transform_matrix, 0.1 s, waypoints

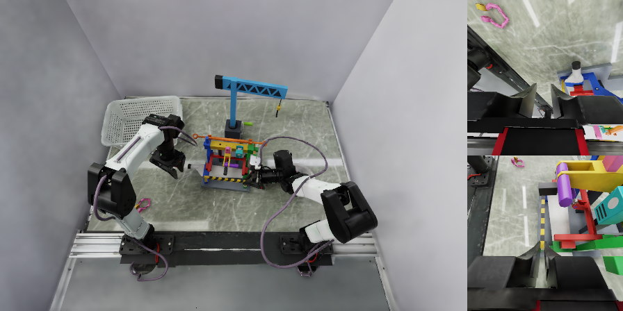R 236 -72 77, 11 92 -38, 99 -12 -1, 8. L 245 199 140, -10 10 -99, 88 -46 -14, 34. Camera -150 -2 952, 50 -2 -86, 0 -100 2
right matrix: 0.054 0.992 0.112 0.236 0.374 -0.124 0.919 -0.072 0.926 -0.007 -0.378 0.077; gripper: 0.008
left matrix: 0.469 0.877 -0.102 0.245 0.882 -0.459 0.105 0.199 0.045 -0.139 -0.989 0.140; gripper: 0.034

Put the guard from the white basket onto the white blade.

right matrix: 0.064 0.991 0.113 0.235 0.384 -0.129 0.914 -0.072 0.921 -0.015 -0.389 0.073; gripper: 0.000
left matrix: 0.470 0.877 -0.098 0.246 0.881 -0.460 0.108 0.199 0.049 -0.137 -0.989 0.140
